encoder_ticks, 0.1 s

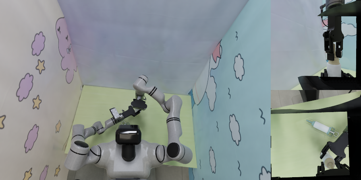R joints 81 97 -110 -61 -112 -105 68, 367 -67 216, -1 0 -100, 25 97 0, 42. L joints -31 -111 161 44 -37 54 -9, 370 -66 155, 49 -87 0, -87 -49 0, 42. Camera -95 -13 1316, 47 -2 -88, -1 -100 2
2970,3156,797,1352,772,851,2825,42,1697,781,3884,2553,1625,2658,1942,42

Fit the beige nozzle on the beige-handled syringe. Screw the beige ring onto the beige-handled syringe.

3004,3128,820,1358,794,817,2828,42,1697,781,3884,2553,1625,2658,1942,0
